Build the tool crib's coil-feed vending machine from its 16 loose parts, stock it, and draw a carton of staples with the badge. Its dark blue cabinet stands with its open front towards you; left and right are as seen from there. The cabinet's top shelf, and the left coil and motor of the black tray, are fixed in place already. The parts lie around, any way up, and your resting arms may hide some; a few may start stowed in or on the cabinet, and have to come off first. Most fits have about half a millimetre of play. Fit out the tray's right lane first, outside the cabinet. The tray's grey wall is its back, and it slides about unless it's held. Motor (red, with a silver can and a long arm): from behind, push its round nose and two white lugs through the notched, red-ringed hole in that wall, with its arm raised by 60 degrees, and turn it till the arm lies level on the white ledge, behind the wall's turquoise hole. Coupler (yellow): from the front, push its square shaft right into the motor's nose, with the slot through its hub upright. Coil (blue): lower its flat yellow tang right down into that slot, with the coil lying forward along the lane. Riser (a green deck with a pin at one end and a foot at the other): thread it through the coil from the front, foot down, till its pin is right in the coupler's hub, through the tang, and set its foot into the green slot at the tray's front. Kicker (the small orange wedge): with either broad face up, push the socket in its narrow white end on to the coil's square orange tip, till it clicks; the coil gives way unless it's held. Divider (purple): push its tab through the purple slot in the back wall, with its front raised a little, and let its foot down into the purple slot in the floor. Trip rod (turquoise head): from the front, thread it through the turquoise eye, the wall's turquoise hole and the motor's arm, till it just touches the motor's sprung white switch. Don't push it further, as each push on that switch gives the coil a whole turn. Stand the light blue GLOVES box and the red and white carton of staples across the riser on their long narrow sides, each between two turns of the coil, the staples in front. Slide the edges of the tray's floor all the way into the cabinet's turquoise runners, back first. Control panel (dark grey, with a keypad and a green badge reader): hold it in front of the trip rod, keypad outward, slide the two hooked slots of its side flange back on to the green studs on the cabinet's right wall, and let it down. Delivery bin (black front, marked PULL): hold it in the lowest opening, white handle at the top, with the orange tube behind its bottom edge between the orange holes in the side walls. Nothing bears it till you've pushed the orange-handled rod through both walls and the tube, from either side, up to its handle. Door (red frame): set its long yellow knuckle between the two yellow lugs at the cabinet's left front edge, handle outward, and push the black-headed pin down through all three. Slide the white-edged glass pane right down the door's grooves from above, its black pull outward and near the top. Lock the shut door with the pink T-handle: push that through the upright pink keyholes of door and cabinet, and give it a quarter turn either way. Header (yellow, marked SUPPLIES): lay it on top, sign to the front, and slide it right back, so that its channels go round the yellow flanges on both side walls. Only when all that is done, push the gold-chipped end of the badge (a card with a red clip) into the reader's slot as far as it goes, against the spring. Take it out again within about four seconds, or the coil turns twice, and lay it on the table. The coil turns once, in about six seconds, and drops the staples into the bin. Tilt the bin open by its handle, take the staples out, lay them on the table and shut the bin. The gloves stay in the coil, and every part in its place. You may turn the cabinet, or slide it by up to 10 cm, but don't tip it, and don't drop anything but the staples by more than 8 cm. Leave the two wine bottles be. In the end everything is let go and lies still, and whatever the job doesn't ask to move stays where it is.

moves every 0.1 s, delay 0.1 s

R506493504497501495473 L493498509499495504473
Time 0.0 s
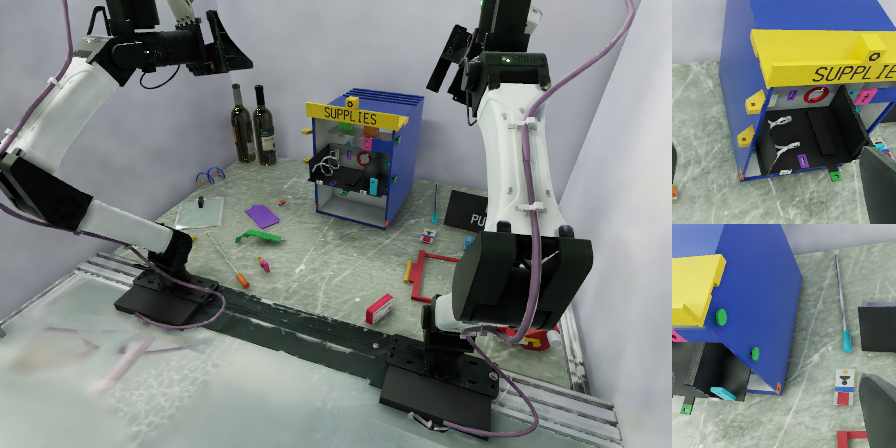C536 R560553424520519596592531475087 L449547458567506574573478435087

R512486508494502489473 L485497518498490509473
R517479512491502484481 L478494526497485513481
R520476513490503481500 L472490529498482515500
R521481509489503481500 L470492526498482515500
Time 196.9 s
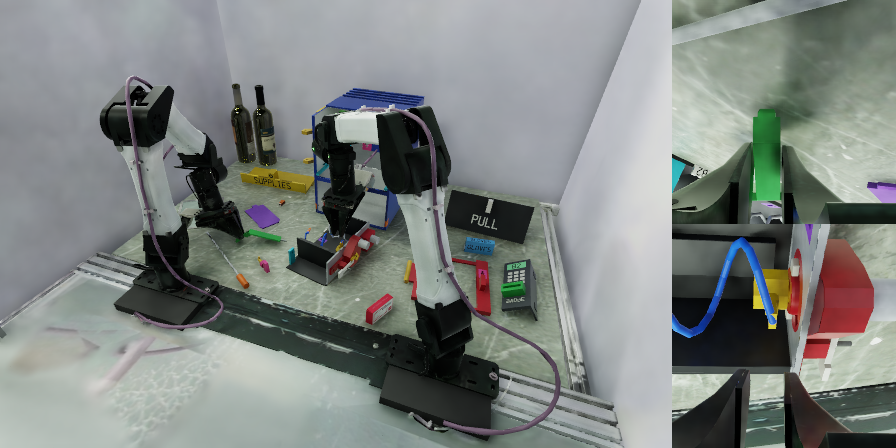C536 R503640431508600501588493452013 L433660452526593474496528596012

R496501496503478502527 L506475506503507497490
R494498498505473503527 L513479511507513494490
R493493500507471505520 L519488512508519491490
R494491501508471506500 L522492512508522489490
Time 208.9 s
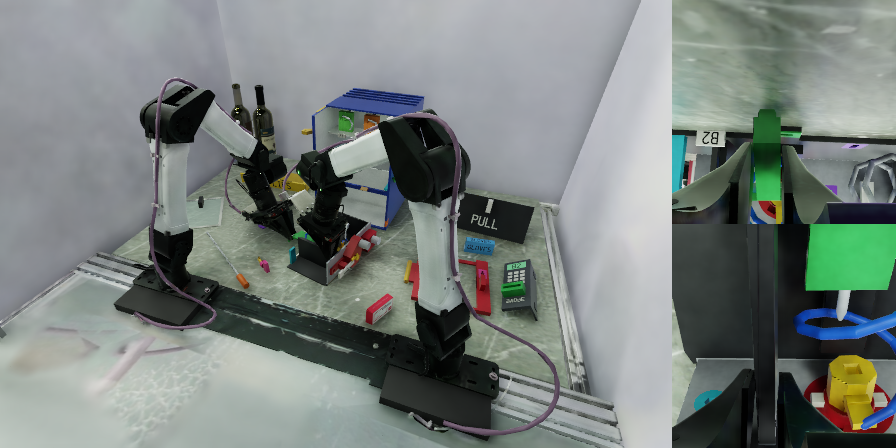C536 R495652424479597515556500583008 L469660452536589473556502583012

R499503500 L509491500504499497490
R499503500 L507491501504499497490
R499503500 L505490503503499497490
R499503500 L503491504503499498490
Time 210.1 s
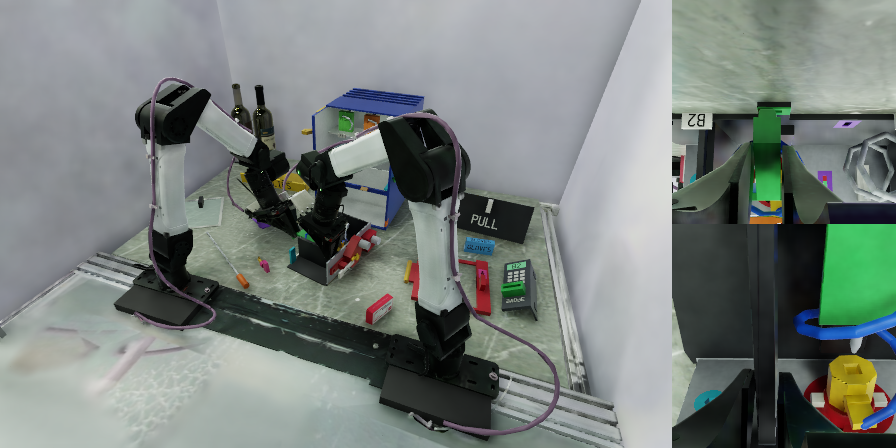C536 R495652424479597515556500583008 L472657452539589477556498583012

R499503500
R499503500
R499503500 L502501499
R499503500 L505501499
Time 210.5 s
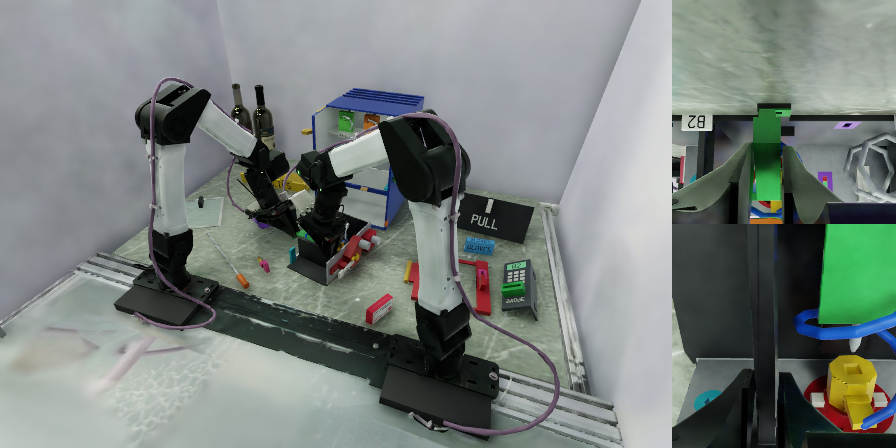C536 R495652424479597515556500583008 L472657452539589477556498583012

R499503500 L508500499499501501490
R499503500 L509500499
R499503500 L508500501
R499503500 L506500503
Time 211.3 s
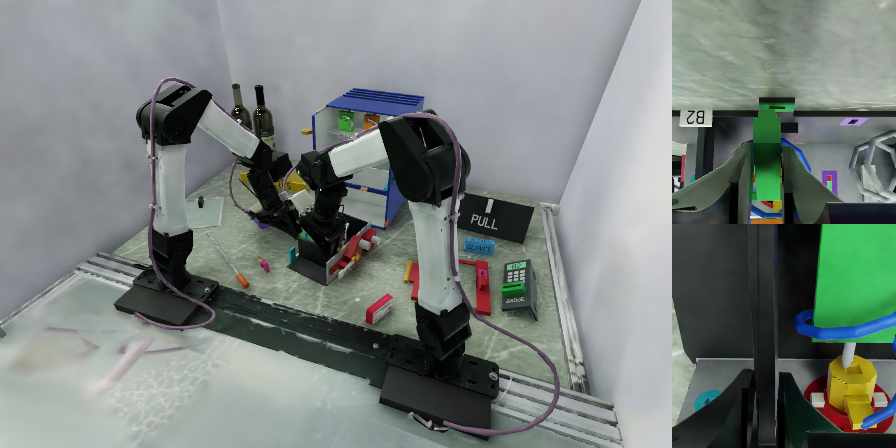C536 R495652424479597515556500583008 L474657450538589476556498583012

R499503500 L503501504
R499503500
R499503500
R499503500
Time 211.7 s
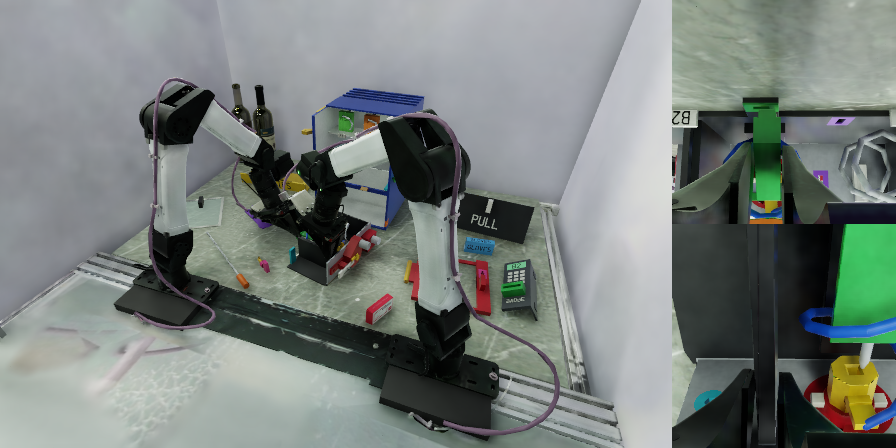C536 R495652424479597515556500583008 L475657452539589476556498583012

R499503500
R499503500
R499503500 L498501498
R499503500 L498501497
R499503500 L498501497
R499503500 L498501497
R499503500 L497501497
R499503500 L497501498
R499503500 L497501498
R499503500 L497501498
R499503500 L497501498
R499503500 L498501498
R499503500 L498500499
R499503500
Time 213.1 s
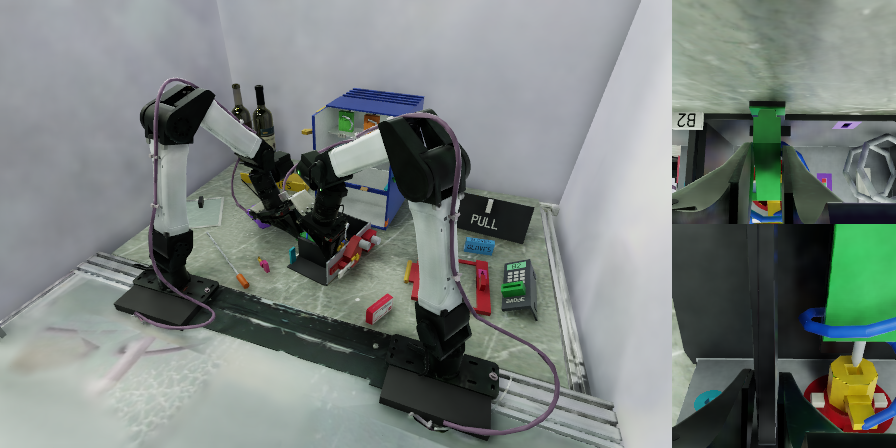C536 R495652424479597515556500583008 L475658451538589475556499583012

R499503500
R499503500
R499503500
R499503500
R499503500
R499503500
R499503500
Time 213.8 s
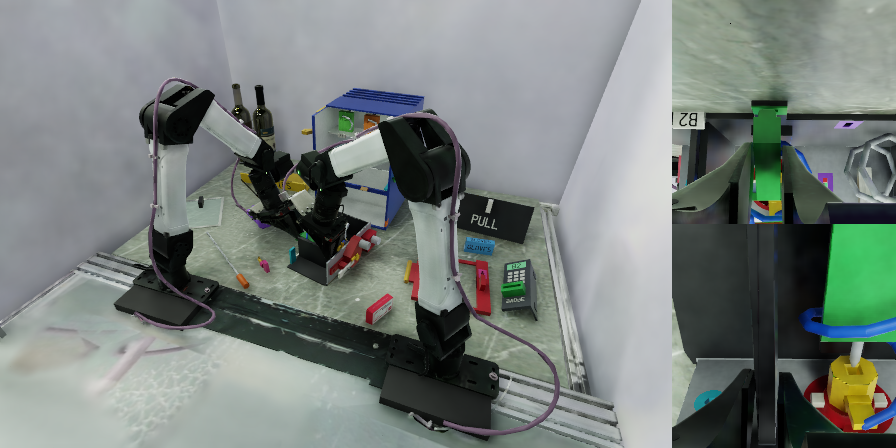C536 R495652424479597515556500583008 L475657451538589476556499583012

R499503500
R499503500
R499503500 L501501499499501501490
R499503500 L502500498
R499503500 L502500497
R499503500 L503500497499502500490
R499503500 L503500497
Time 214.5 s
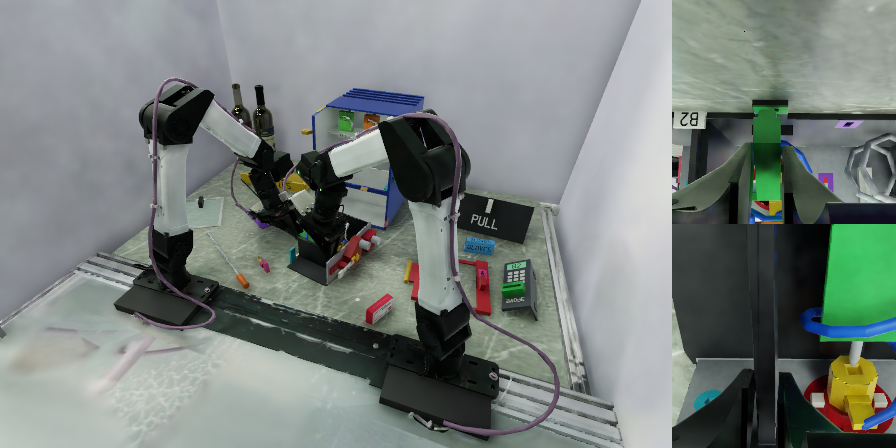C536 R495652424479597515556500583008 L475657451538589476556499583012

R499503500 L503500498
R499503500 L502500498
R499503500 L502500498
R499503500 L502500498
R499503500 L502500498
R499503500 L502500500
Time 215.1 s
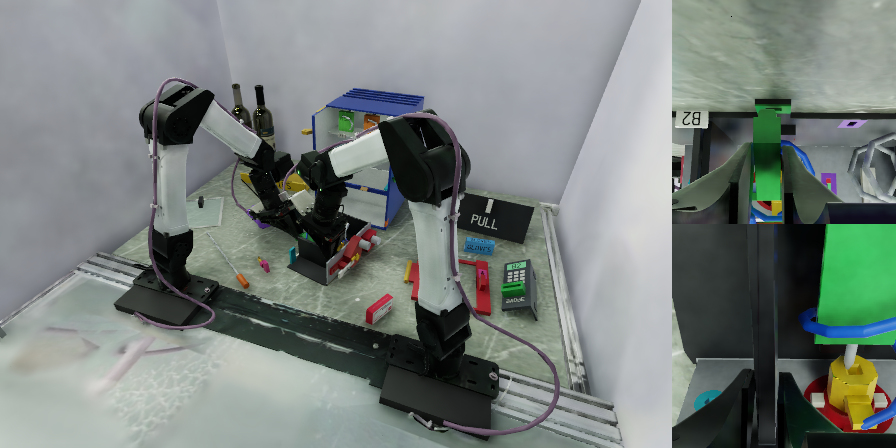C536 R495652424479597515556500583008 L475657450537589475557499582012

R499503500 L502500500
R499503500 L502500500
R499503500
R499503500
R499503500
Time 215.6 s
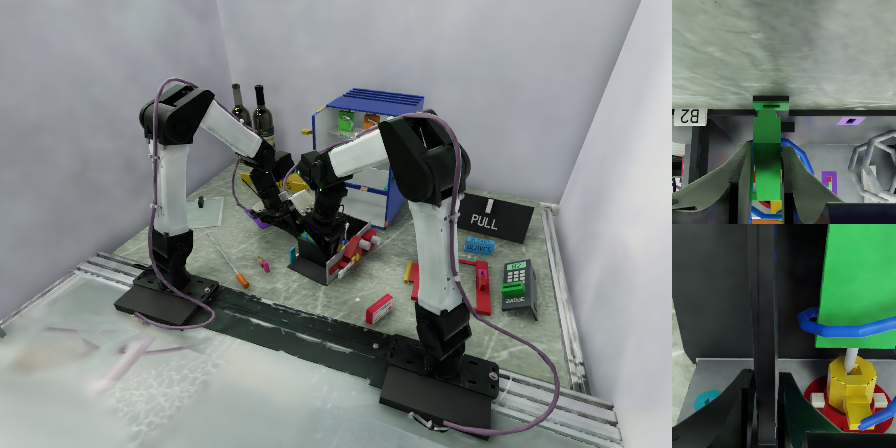C536 R495652424479597515556500583008 L475657450537589475558499582012

R499503500
R499503500
R499503500
R499503500
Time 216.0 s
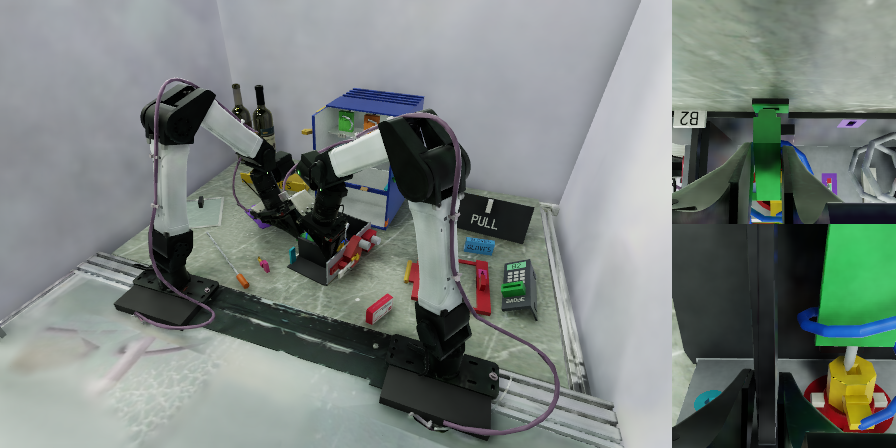C536 R495652424479597515556500583008 L475657450537589475558499582012

R499503500 L503500498
R499503500 L505500496500499500490
R499503500 L505499496
R499503500 L507499495
R499503500 L507499495
R499503500 L506499496
R499503500 L506499496501499499490
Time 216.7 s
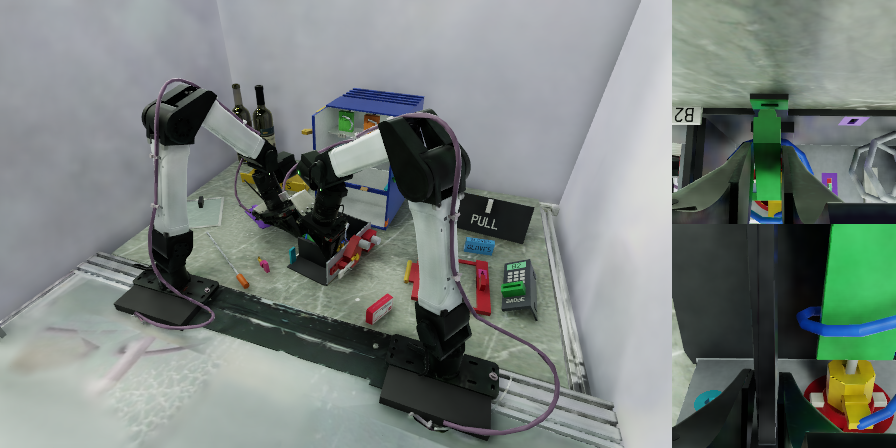C536 R495652424479597515556500583008 L477657449537589475557499582012

R499503500 L507499496
R499503500 L505499497
R499503500 L503499498
R499503500
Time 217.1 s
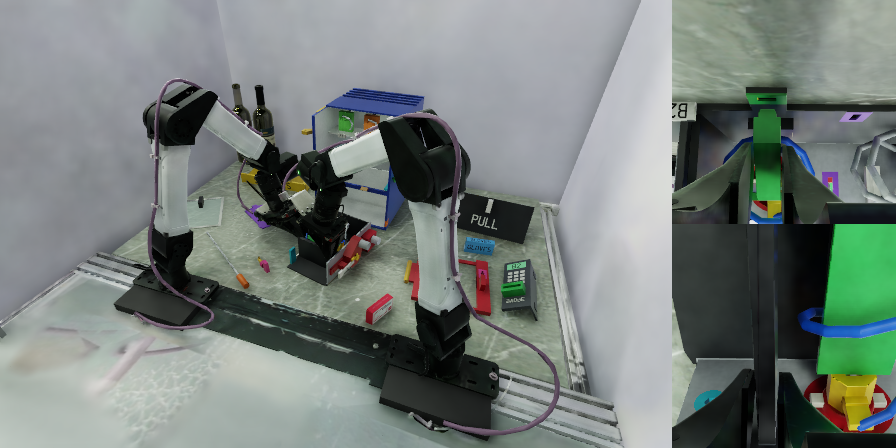C536 R495652424479597515556500583008 L479657448537589475558499582012

R499503500
R499503500
R499503500
R499503500 L500499498
R499503500
R499503500
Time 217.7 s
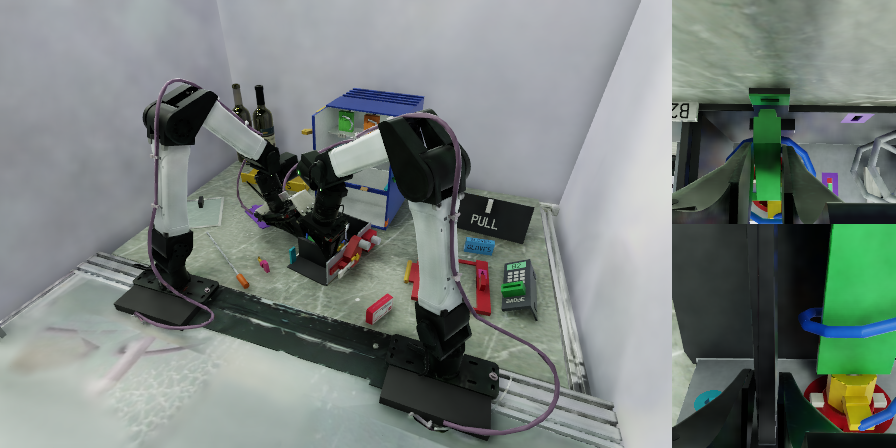C536 R495652424479597515556500583008 L479657448537589475557499582012

R499503500
R499503500
R499503501
R499503500
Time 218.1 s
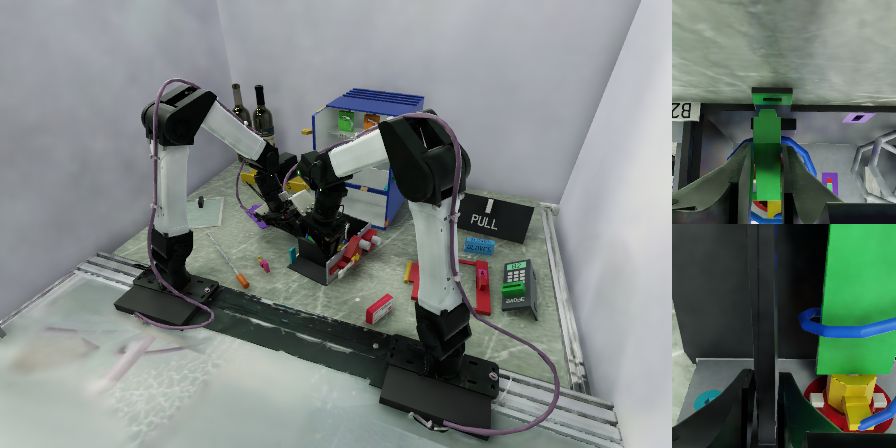C536 R495652424479597515557500582008 L479657448537589476556499583012

R499503501
R499503501
R499503501 L501501500499500498490
R499503501 L501503501498500497490
R499503501 L501505501498501496490
R499503501 L501506501497501495490
R499503501 L502508501495501493490
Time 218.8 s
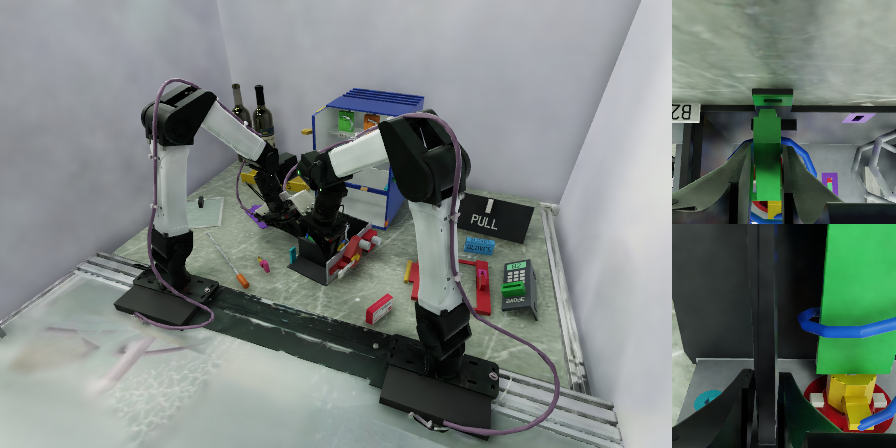C536 R495652424479597515557500582008 L479658448538589476557498582012

R499503501 L502509500494501493490
R499503501 L501508500494500494490
R499503501 L501507500495500495490
R499503501 L501505500496500496490
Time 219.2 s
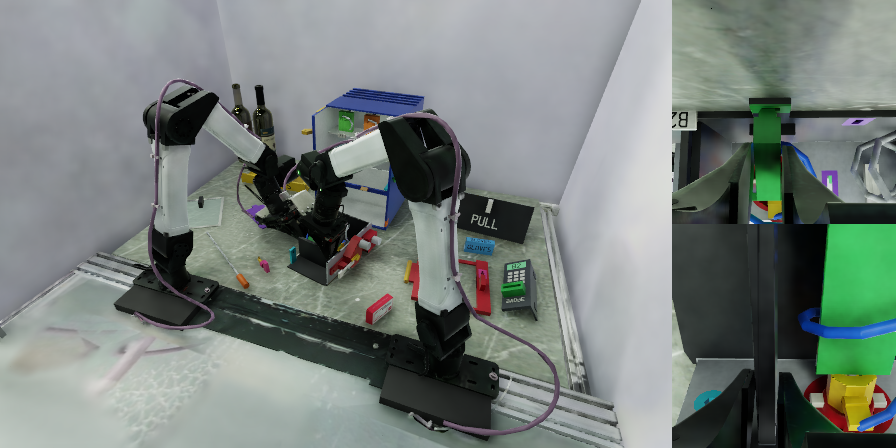C536 R495652424479597515557500582008 L479659448542587475557497582012

R499503501 L500505500496500497490
R499503501 L500505500495500498490
R499503501 L500505500495500498490
R499503501 L500504500496500498490
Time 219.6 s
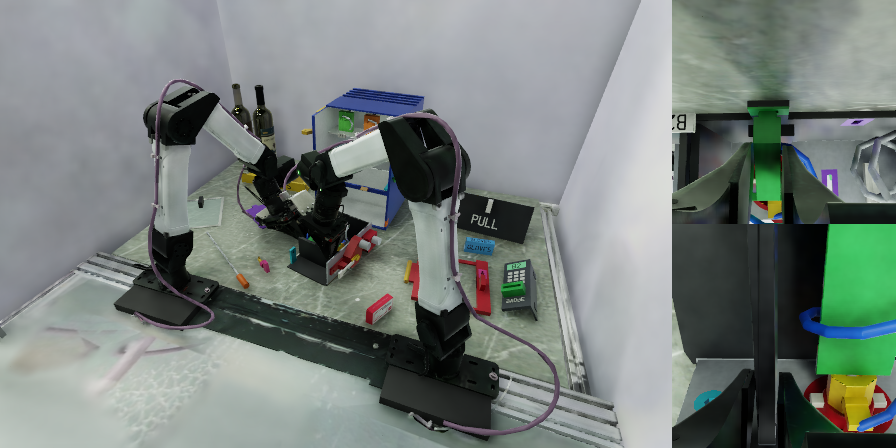C536 R495652424479597515557500582008 L479659448543586474557496582012

R499503501 L500504500
R499503501 L500504500
R499503501 L500504500
R499503501 L500504500
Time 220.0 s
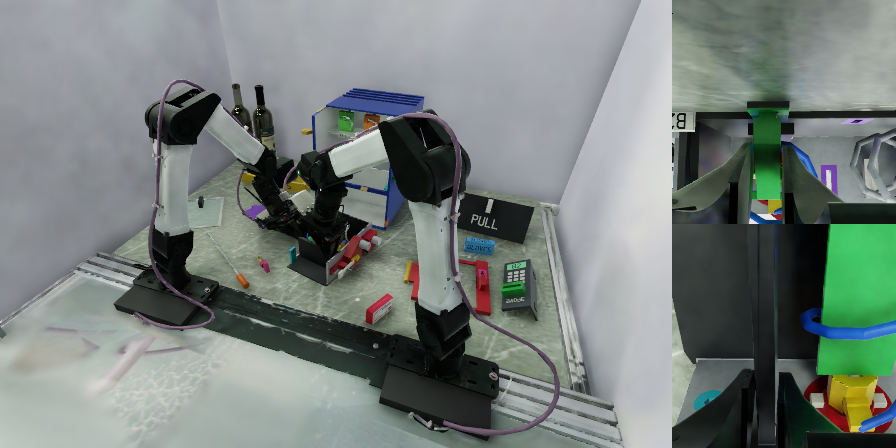C536 R495652424479597515557500582008 L479659448545585472557497582012

R499503501 L500504500
R499503501 L500504500
R499503501 L500502501500500502490
R499503501 L499500501500500503490
R499503501 L500500501
R499503501 L500501500499500501490
R499503501 L501503501498500499490
R499503501 L501505500497499498490
R499503501 L500505499497499498490
R499503501 L500505499
